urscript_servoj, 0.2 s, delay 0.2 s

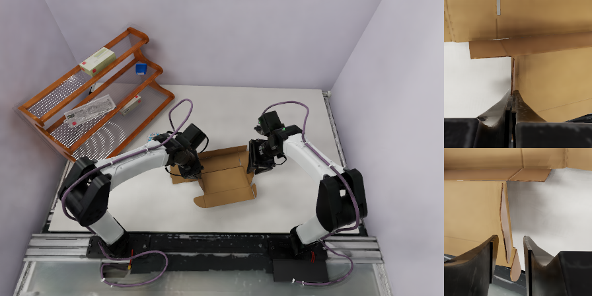R joints 21 89 64 -50 -15 19, 256 -151 100, 16 33 -93, 9 -94 -32, 30. L joints -42 93 66 -42 0 -60, 234 45 90, 26 -25 -93, 26 -91 32, 1. Camera -184 1 969, 52 -4 -85, 0 -100 5
servoj([0.3601, 1.5469, 1.1222, -0.8714, -0.2566, 0.3269]) # right
rq_move(168) # right
servoj([-0.7393, 1.6156, 1.1441, -0.7369, -0.0056, -1.0518]) # left
rq_move(251) # left

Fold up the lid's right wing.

servoj([0.3460, 1.3847, 0.9151, -0.5812, -0.1535, 0.2360]) # right
rq_move(247) # right
servoj([-0.7391, 1.6144, 1.1435, -0.7414, 0.0054, -1.0499]) # left
rq_move(255) # left
